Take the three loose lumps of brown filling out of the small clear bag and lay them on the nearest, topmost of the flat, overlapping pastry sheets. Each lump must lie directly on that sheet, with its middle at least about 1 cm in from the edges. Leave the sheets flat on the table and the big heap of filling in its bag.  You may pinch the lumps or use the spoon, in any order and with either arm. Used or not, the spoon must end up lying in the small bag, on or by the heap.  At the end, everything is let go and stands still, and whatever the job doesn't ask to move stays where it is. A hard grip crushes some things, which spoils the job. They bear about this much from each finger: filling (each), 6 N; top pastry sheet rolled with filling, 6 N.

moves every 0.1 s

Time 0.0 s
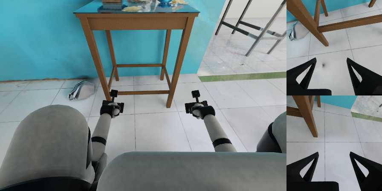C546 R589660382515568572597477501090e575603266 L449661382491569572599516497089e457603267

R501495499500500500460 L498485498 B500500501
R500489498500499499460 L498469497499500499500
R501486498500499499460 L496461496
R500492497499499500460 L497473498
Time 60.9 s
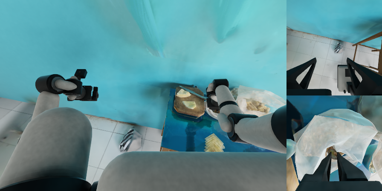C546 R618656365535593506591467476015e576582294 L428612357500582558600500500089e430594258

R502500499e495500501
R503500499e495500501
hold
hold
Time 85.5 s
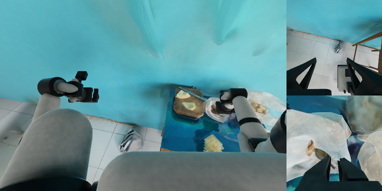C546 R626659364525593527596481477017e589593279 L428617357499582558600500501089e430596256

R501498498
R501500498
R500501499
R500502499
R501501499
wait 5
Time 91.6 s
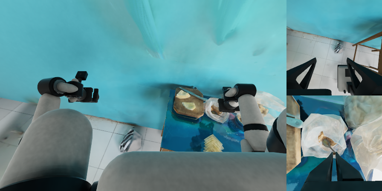C546 R620646356524593529596482479008e589598269 L428617357499582558600500501089e430596256

R487500470499493503500
R486503467499493504500
R491504477499495502500
R490503477500495502500
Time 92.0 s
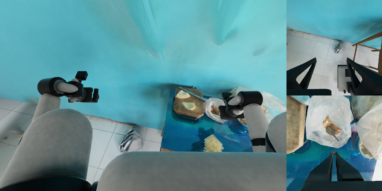C546 R615647345518594530598485487008e592601257 L428617357499582558600500501089e430596256

R485500473501493503500
R485502470499493503500
R485506468498493504500
R486502468500492503500
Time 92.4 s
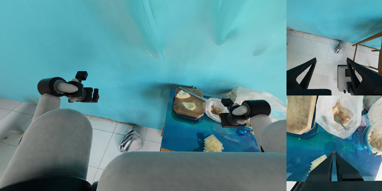C546 R609647334511594531599490497008e594602245 L428617357499582558600500501089e430596256

R484502467500492503500
R488503478499494503500
R488502479500494503500
R486499475502493503500
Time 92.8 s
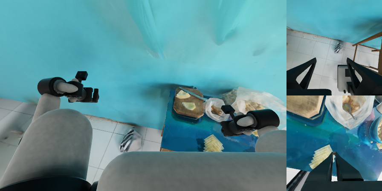C546 R604648323505595532600493506008e597600233 L428617357499582558600500501089e430596256

R482503469500492503500e510485466
R481506467499492504500e511481466
R486502468500492502500
R488503477499494502500
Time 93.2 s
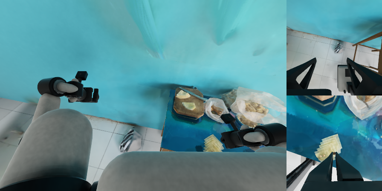C546 R598649311497595532599498516008e600594220 L428617357499582558600500501089e430596256

R487508479498495502500
R489506483499496501500
R493506484498497500500
R493508488497499500500
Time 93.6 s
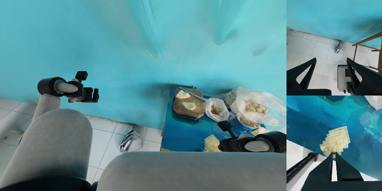C546 R594652304494596529598500520007e603588215 L428617357499582558600500501089e430596256

R496508492
R494508493498499500500
R496506494
R497503497
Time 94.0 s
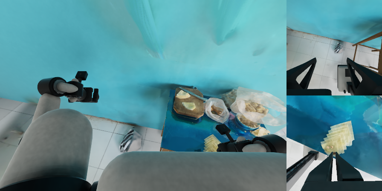C546 R592655301494596526598501520007e603587214 L428617357499582558600500501089e430596256

R498503497499500499500
R498504497
R496505497
R498504497499500500500
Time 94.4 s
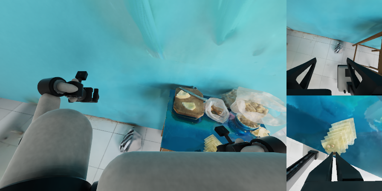C546 R591657299494597525598501520007e603587214 L428617357499582558600500501089e430596256

R498503498
hold
R500499502
R500499502
R500499502
R500499502
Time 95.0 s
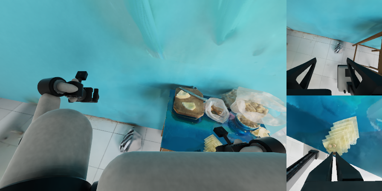C546 R590657299494597524598501521007e603588214 L428617357499582558600500501089e430596256

R500499501
R500499501
hold
R501503500
R502506500
R501506499
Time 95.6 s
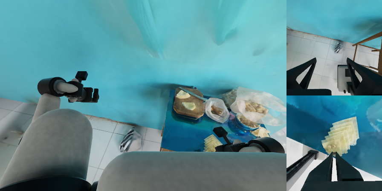C546 R591658299494597524598500521007e603588214 L428617357499582558600500501089e430596256

R501506499
R501507499
R502506500
R502505502
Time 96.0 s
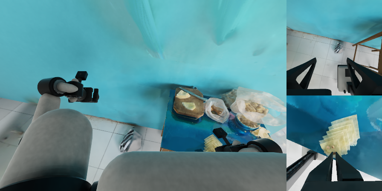C546 R591661299495597524598500521007e604587214 L428617357499582558600500501089e430596256

R500503501e497503500
R501499502e496503499
hold
hold
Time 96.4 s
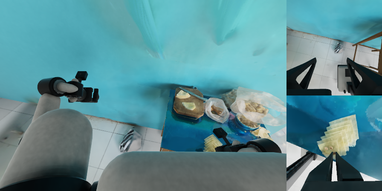C546 R592662300496597525598499520007e603588215 L428617357499582558600500501089e430596256

R499500499500500500511
R499500499500500500511
R499500499500500501506
hold
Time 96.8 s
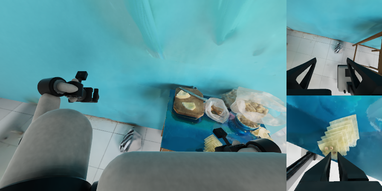C546 R592662300495597525598499521017e603588215 L428617357499582558600500501089e430596256

hold
hold
hold
hold
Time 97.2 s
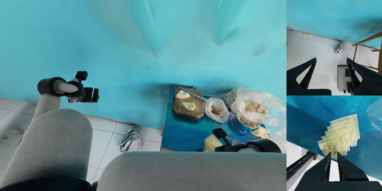C546 R592662299495597524598500521017e603588214 L428617357499582558600500501089e430596256

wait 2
R500494501
R500489502
R500485504
R499485504
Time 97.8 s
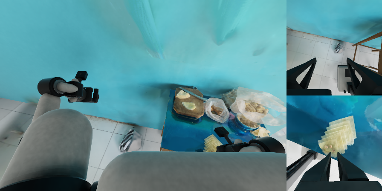C546 R593659300496597524598499520017e603588214 L428617357499582558600500501089e430596256

R501481509
R501478511
R502476513
R502478512
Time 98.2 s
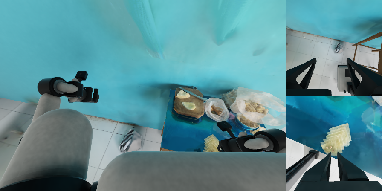C546 R593651303494597524598501520017e604588217 L428617357499582558600500501089e430596256

R502487508
R501494504
R500498501
R500498501
R500498501
R500498500
R500498501
hold
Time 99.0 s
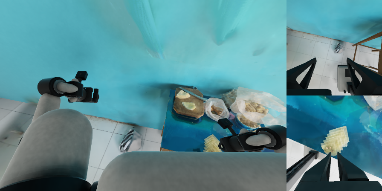C546 R594648305494597524598501520017e604588218 L428617357499582558600500501089e430596256

hold
hold
hold
hold
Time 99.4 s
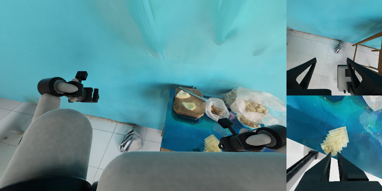C546 R594648305494597525598500520017e604588219 L428617357499582558600500501089e430596256

hold
hold
hold
hold
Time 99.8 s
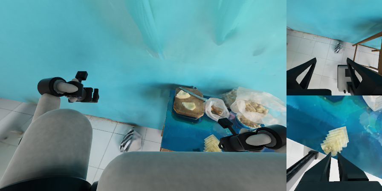C546 R594648305494597525598500520017e604588219 L428617357499582558600500501089e430596256

hold
hold
hold
hold
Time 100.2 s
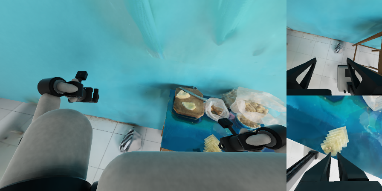C546 R594648305494597525598500520017e604588219 L428617357499582558600500501089e430596256

done
